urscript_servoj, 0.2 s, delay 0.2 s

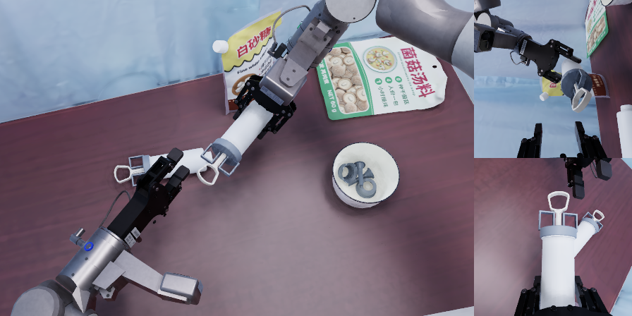R joints 90 25 -111 -55 41 -29 68, 486 -43 143, -20 58 -79, 74 62 26, 43. L joints 11 40 15 -109 52 -26 1, 424 92 175, 65 -76 -3, -11 -6 -99, 44. Camera 105 85 846, 42 -11 -90, -26 -97 0
servoj([1.5693, 0.4305, -1.9329, -0.9574, 0.7217, -0.5052, 1.1925]) # right
rq_move(98) # right
servoj([0.1895, 0.6906, 0.2662, -1.8940, 0.9083, -0.4584, 0.0218]) # left
rq_move(96) # left

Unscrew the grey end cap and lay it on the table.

servoj([1.5693, 0.5546, -1.9436, -0.9829, 0.6941, -0.6197, 1.0704]) # right
rq_move(255) # right
servoj([0.1413, 0.6973, 0.3195, -1.9248, 1.1017, -0.4324, 0.0336]) # left
rq_move(91) # left
